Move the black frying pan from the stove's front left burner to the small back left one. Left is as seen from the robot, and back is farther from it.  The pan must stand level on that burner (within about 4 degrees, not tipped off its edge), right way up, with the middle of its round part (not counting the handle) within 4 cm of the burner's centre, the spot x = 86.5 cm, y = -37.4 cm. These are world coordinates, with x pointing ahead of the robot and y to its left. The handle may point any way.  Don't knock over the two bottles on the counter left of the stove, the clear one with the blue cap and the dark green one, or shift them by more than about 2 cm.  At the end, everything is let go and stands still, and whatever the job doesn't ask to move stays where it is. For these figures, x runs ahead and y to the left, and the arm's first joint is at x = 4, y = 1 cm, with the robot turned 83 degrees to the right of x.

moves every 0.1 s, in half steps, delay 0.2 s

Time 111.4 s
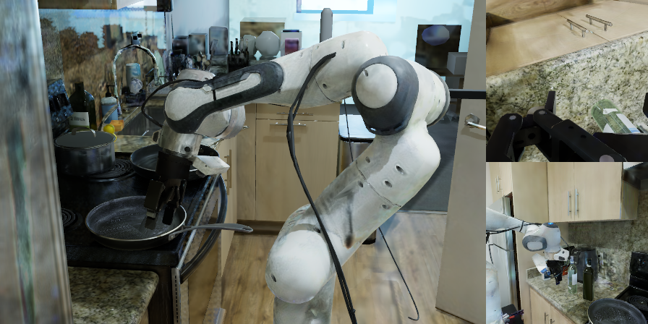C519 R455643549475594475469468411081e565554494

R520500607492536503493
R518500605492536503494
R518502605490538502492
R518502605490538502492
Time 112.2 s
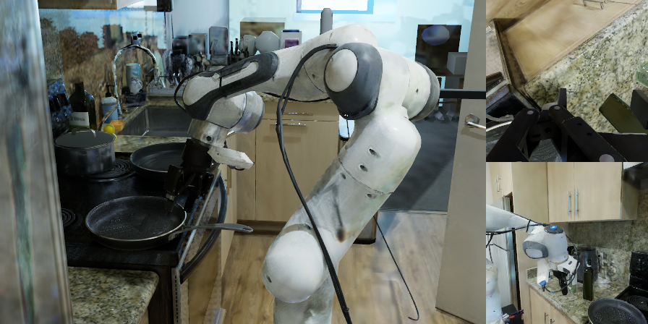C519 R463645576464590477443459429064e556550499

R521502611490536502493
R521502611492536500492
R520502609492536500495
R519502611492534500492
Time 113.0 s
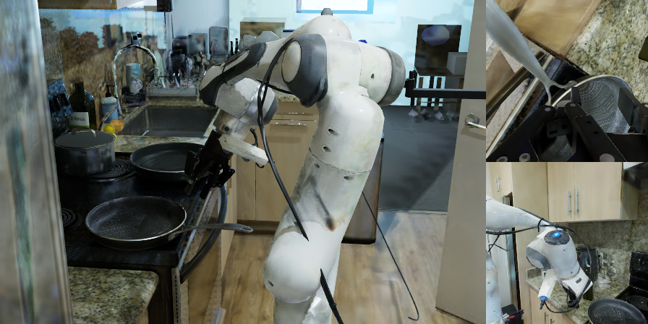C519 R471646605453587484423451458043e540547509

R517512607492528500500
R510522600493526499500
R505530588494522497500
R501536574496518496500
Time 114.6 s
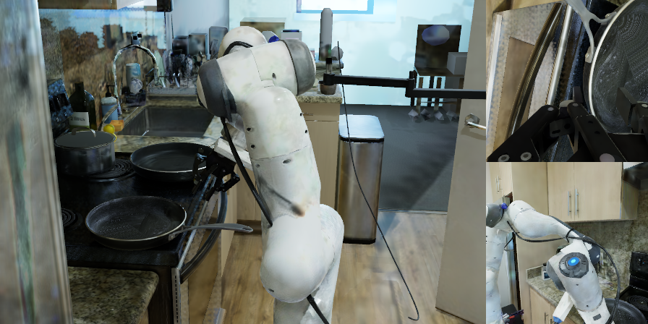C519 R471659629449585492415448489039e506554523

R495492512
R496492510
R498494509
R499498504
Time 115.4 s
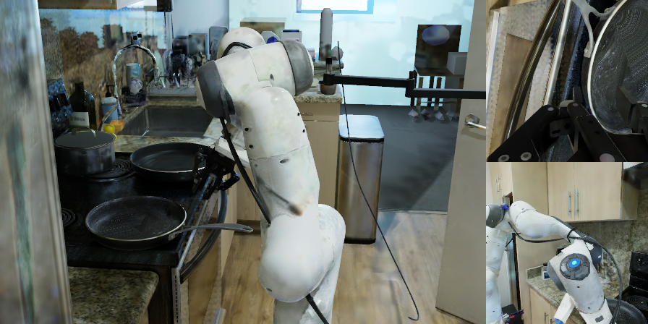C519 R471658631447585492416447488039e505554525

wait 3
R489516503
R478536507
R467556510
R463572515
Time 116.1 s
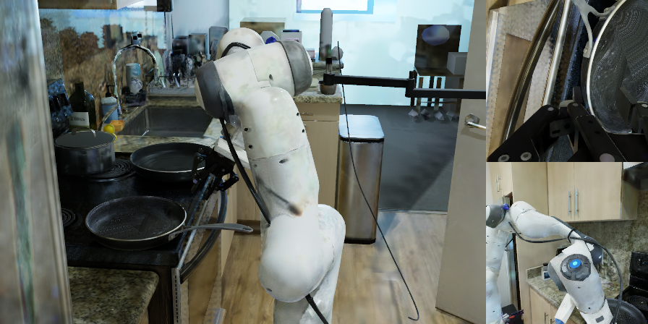C519 R469659631446584492417446488039e504555526

R467572516
R472566516503500494500
R475560515505502494500
R475556513505502494500
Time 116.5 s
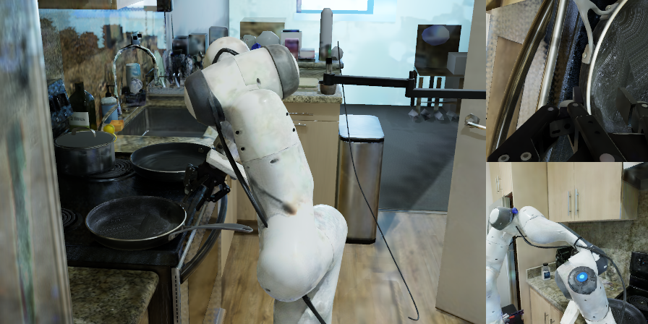C519 R463669631446583490417445488039e498559529

R475552510506502497500
R476548508506502497500
R482542511506502497493
R486536512506502497493
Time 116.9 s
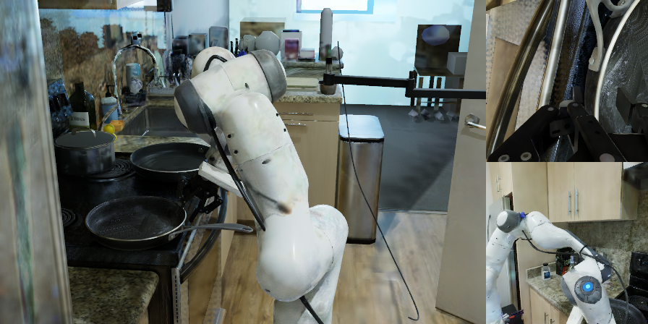C519 R458677630446584490417445488039e493563531

R489526512506502497486
R494520513506502497491
R498512511506502497490
R501506511506502497500
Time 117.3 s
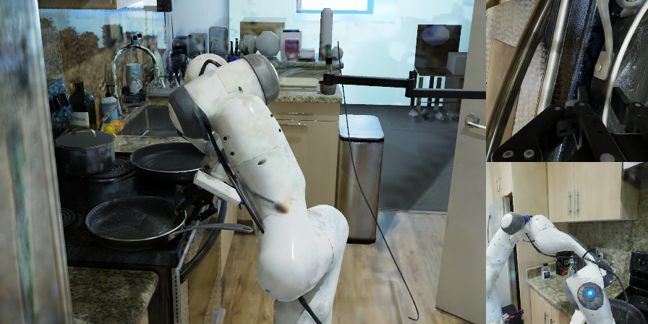C519 R456681630446584490417445488023e491565533

R503502511506504497500
R503502511506504497500
R503502511506504497500
R502502510506502497500
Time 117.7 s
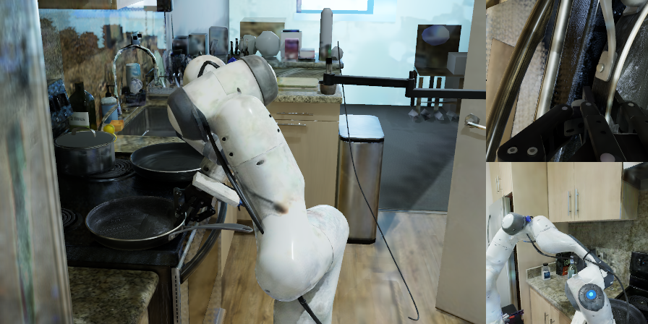C519 R455682630447584490417446488019e490565533

R502502507
hold
hold
hold
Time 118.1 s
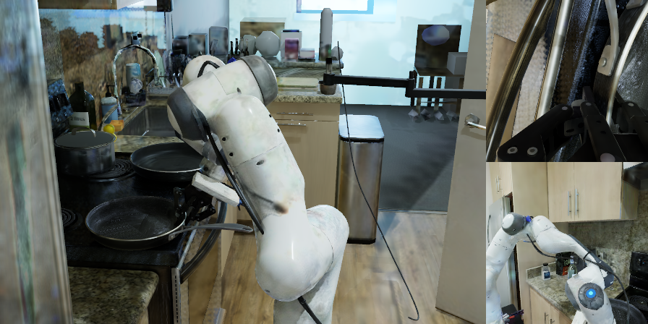C519 R455682632447585492416447487019e490566533

hold
R501500496
R501500496500500500481
R501500496500500500481
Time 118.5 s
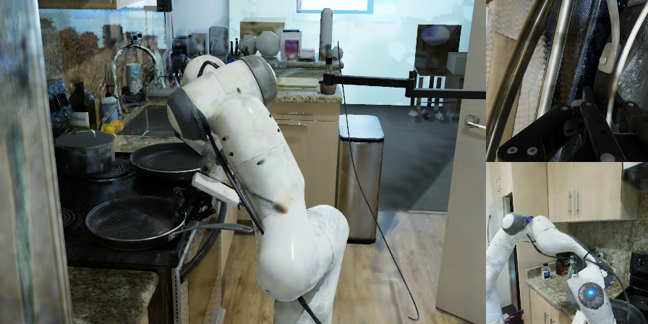C519 R455682632448585492416447487019e490566533

R501500496499500499484
R501496496497500500490
R501496496497500500491
R501496496497500500491
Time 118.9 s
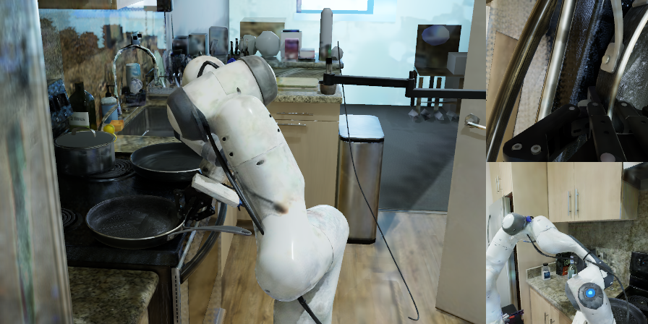C519 R456683632448585493416448487009e490566533

R501496496
R501496496
R501496496
R501496496
R501476496
R500456494
R498430496
R496406499
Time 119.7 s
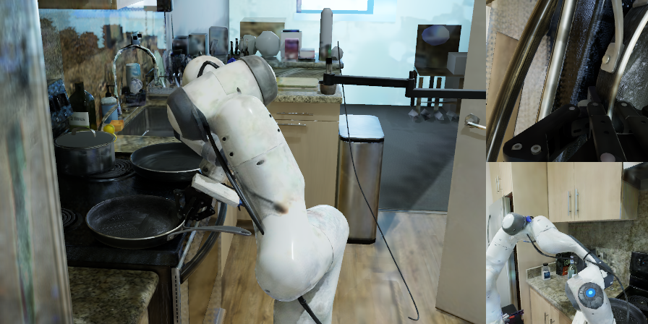C519 R456682632449586492415449487009e491565533

R489410501500502508491
R480416501501502511491
R477426501501502514491
R479438500501502514491
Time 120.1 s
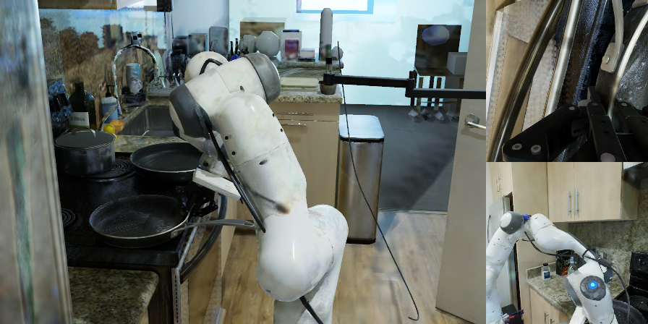C519 R458679632453588492413452487009e492564531

R479442500499502513491
R479444500499502513491
R480448501501502511491
R485458502502502510491
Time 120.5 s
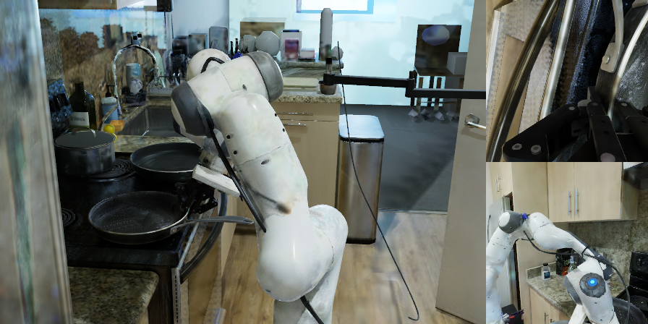C519 R458676631451587491414451487009e493562530

R490474502502502507491
R494492500
R499506499
R499514499
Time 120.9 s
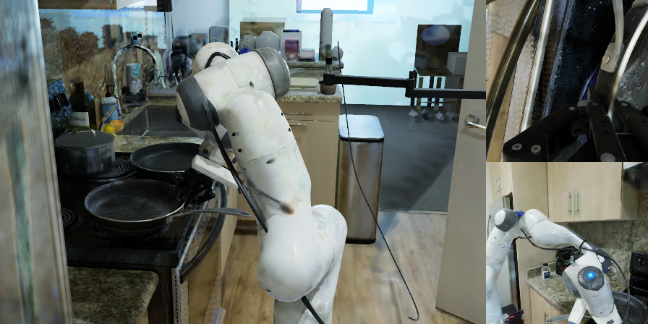C519 R456669632447585492416447487009e496560529

R500514500
R499510504
R499506507
R499504510
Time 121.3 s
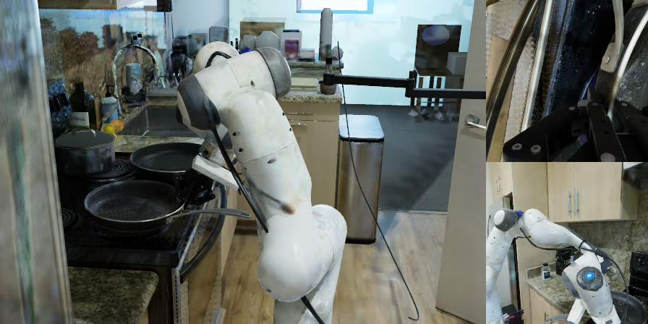C519 R456670630447585491416447488009e496560529

R499504510
R499504510
R500504508
R500502508
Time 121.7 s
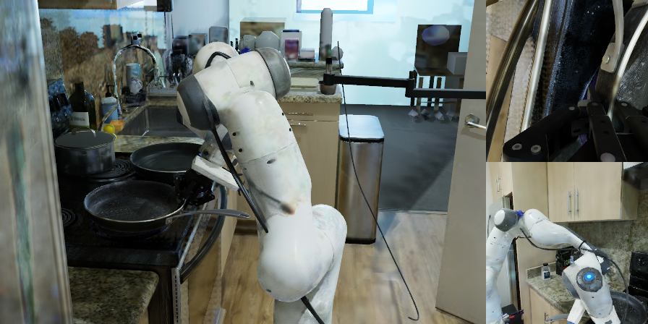C519 R456671630447584492416446489009e496560529

R499500507
R497498506
R497498503
hold
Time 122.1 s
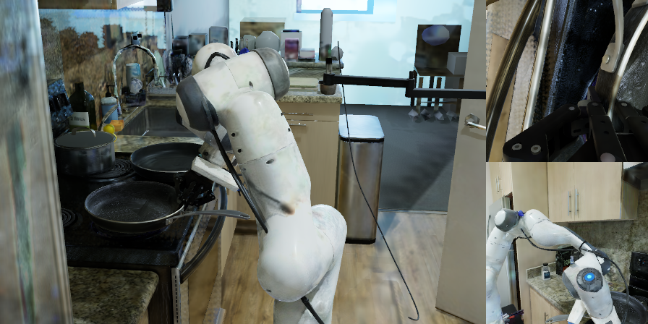C519 R456671631448585492416447488009e495560529

hold
hold
hold
R480502504
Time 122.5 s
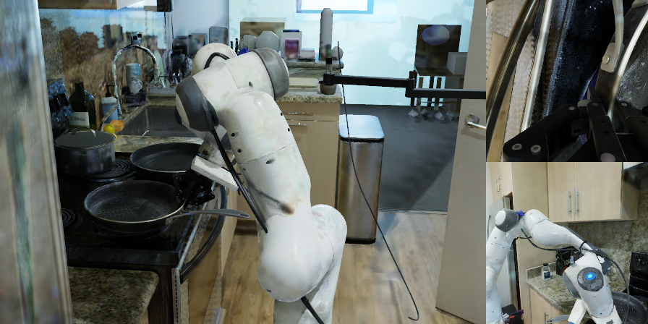C519 R456671632448585493416447488009e495561529

R462500509
R436500515499502499491
R416502521
R423504522497506497491
R418506526497508497491
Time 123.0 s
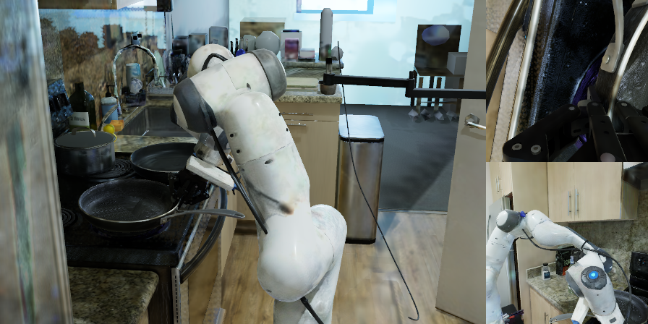C519 R449670633447584493417446486009e493562530

R418506528497508497491
R418504528497510497491
R414504530497510497491
R410504532497510497491
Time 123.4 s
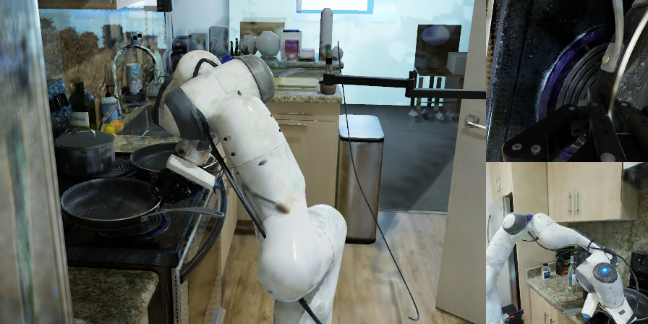C519 R436670635447584493417446487009e488566531

R412506532497510497491
R411508533497510497491
R410508534497510497491
R411510536497508497491
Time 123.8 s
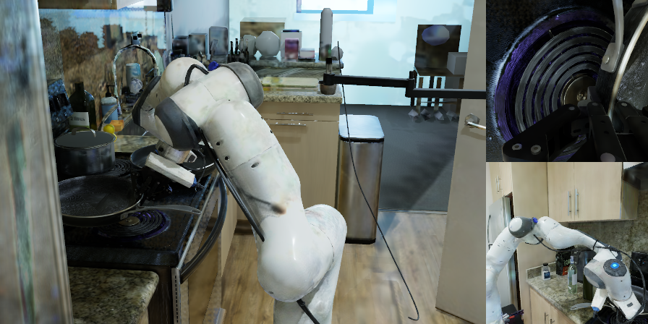C519 R422670638447584494416446488009e483571533

R410510537497508497491
R409510539496510499491
R411510539496510499491
R413520537496508499491
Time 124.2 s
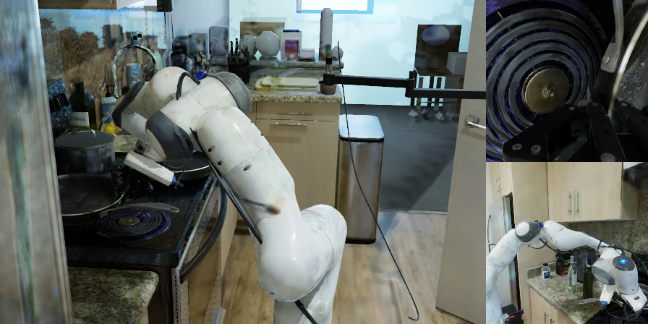C519 R408670641447585495416447489009e478577535

R421528534496508499491
R431534532496506499491
R449534527496506499491
R466538523496506499491
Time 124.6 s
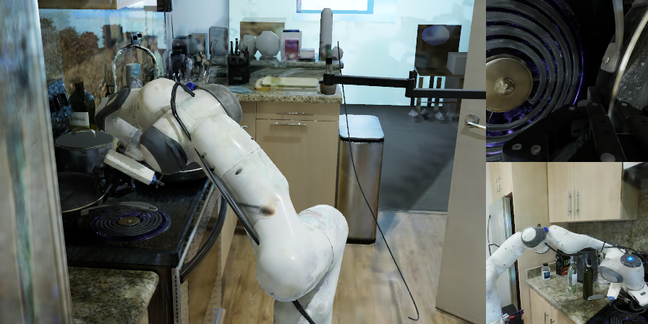C519 R396671644447585496416447491009e474584538

R477538520494506500491
R482538517494506500491
R485536514496506502491
R488530511496506502491
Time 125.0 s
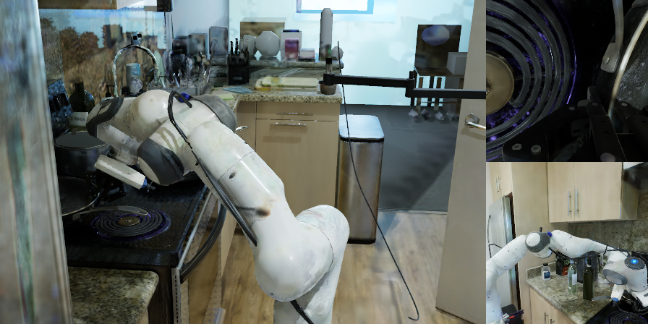C519 R392675646448585496415448491009e472590541

R489528509496506502491
R492526509497506500491
R493528510497506500491
R493528510497506500491
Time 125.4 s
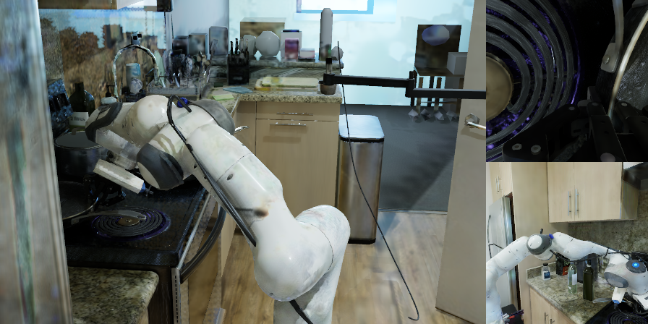C519 R391678646448585495415448491009e471593542

R496524510497506500491
R496520510497506503491
R496514510497506503491
R496512510497506503491
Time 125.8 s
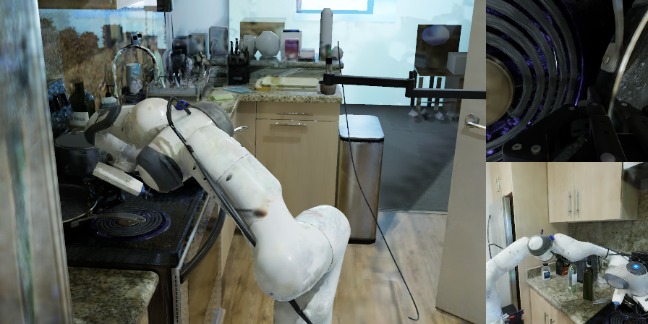C519 R390681646448585495415448491009e471594543

R498510509499506501491
R498512509499506501491
R497512506
R499510504
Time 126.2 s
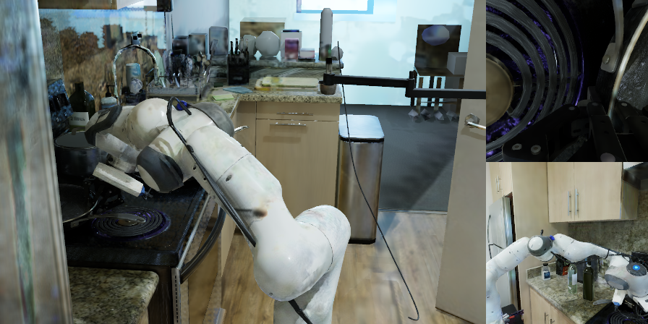C519 R390681647447585496415447492009e471594543

R497504503
R499500501
hold
hold
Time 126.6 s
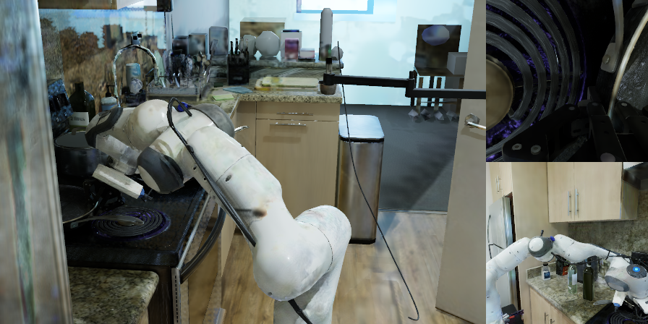C519 R390682648447585496416447494009e471595544

hold
hold
R501500499500500500514
R501500499500500500514
R501500499499500499514
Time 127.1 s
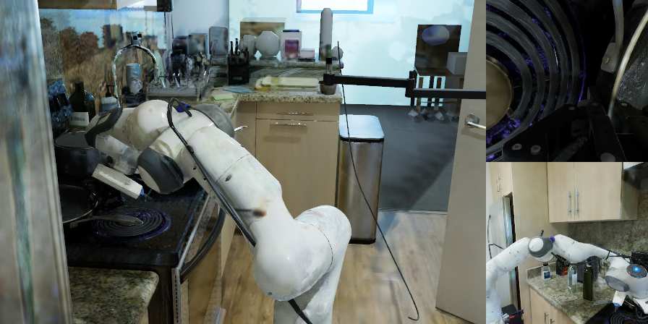C519 R390682648447585496416447494009e471595544

R508514494498498496505
R512526489498498493500
R512530489498498493500
R512530489498498493500
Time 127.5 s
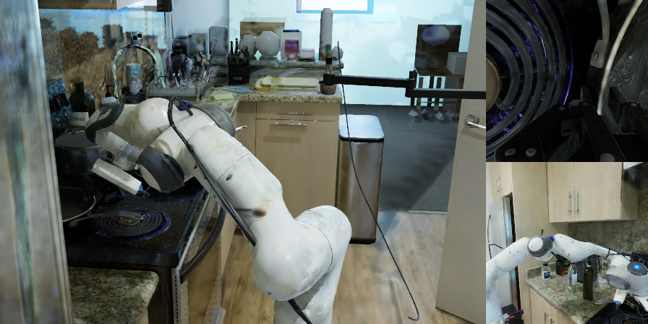C519 R389678649445583497417445494023e472594544

R512528489498498493500
R514524494500498494500
R511516497
R508508500
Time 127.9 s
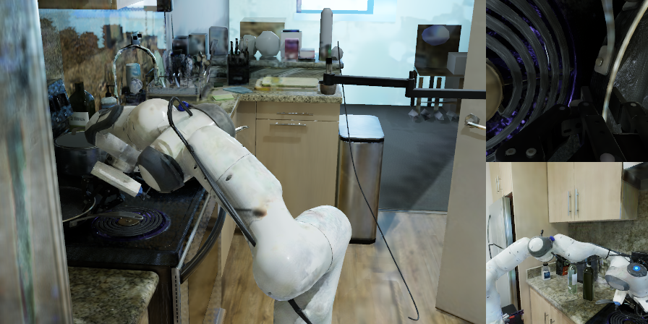C519 R389681648446584496416446495023e472595544

R517478502
R530456503
R548420503501498499513
R561388501500498500513
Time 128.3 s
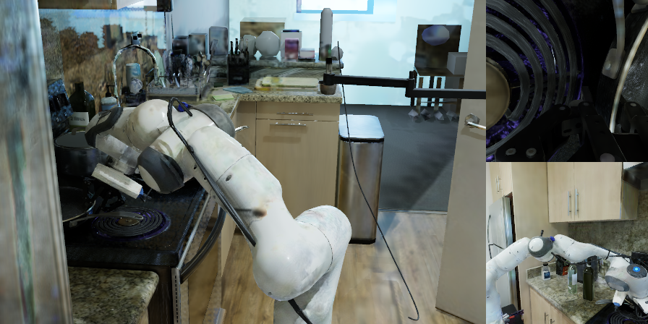C519 R390681648447585496415447494023e472593544

R569366495499498501514
R573356490497500503505
R553396486
R532438483494500503500
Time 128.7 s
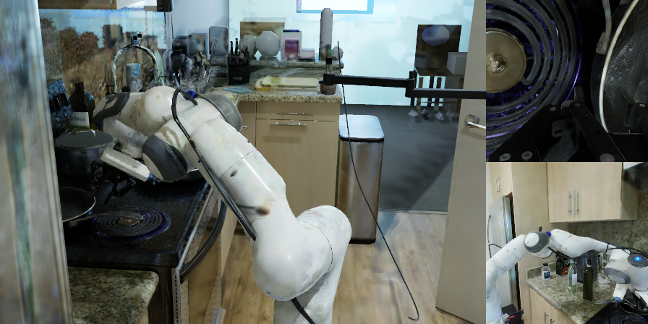C519 R399665651448586497415448492040e476587542

R515476481
R505496486
R502500489
R501496493
